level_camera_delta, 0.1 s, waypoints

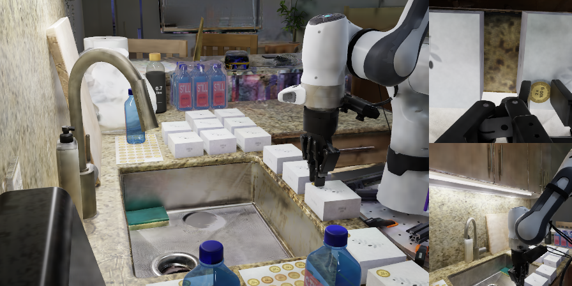R 225 399 938, 2 100 1, 26 0 -97, 18. Camera 459, 0 32 95, 100 0 0

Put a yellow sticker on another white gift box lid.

R500500500500500500522
